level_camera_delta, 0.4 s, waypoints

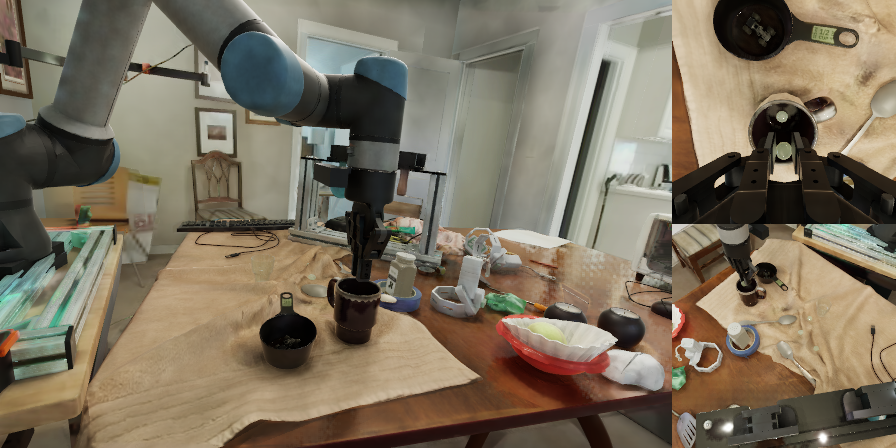R 57 180 500, 0 100 0, -30 0 95, 16. Camera 302, 2 22 97, 100 -9 0

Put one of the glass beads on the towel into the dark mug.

R499516500500500500499
